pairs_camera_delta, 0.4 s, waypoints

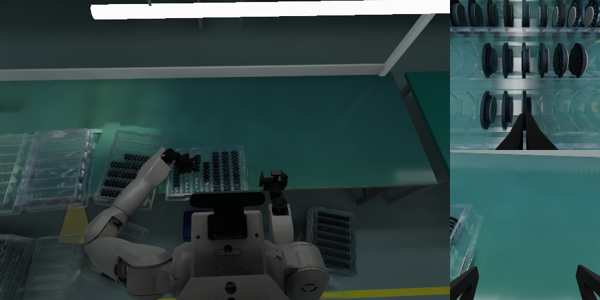R 235 114 1320, -4 -67 74, 100 -4 1, 89. L -167 102 1404, 52 35 78, 6 89 -44, 3. Camera 1361, 2 -44 -90

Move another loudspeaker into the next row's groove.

R: position x=+0 y=+2 z=+2 | L: position x=+0 y=+2 z=+6 rotation rx=+0.0 ry=-0.6 rz=-0.6 grip=-3
